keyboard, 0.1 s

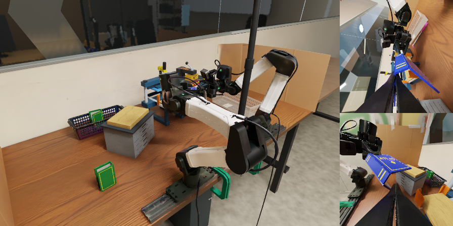R 118 392 946, -84 0 -54, -54 0 84, 0. L 74 346 838, 41 16 90, 12 97 -22, 3. Camera 646, 0 47 88, 100 1 0

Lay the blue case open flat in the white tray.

L> a2 r1 s1 i2 j1 x3
